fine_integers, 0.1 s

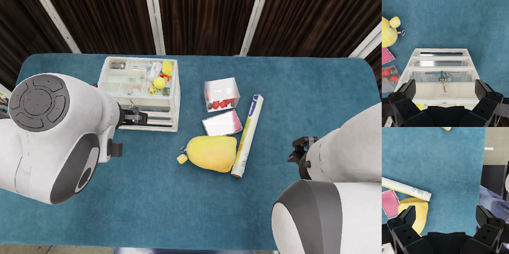R 327 -253 317, 0 0 -100, -100 0 0, 85. L 485 138 280, 33 -1 -94, 5 100 1, 85. Camera 247 -34 858, 35 0 -94, 0 -100 0
32674,-25307,31660,22198,-22137,1,8497,48538,13809,28039,734,28071,-50,8500

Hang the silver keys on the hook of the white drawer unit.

32672,-25308,31658,22197,-22137,0,8500,48771,13894,28054,738,28081,-29,8468
